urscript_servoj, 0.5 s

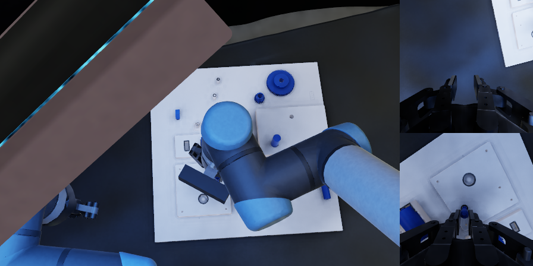R joints -171 -78 126 -138 -90 -126, 427 -51 53, 0 0 -100, 71 70 0, 12. L joints -202 -103 127 -119 -90 5, 407 226 198, 9 -4 -100, -46 -89 0, 27. Camera 186 61 1058, 31 -9 -94, -29 -96 0
servoj([-2.9925, -1.3634, 2.1996, -2.4120, -1.5676, -2.1997]) # right
rq_move(220) # right
servoj([-3.5339, -1.8055, 2.2106, -2.0757, -1.5731, 0.0817]) # left
rq_move(175) # left

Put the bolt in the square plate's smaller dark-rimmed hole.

servoj([-2.9924, -1.3548, 2.2020, -2.4193, -1.5674, -2.2053]) # right
rq_move(255) # right
rq_move(174) # left
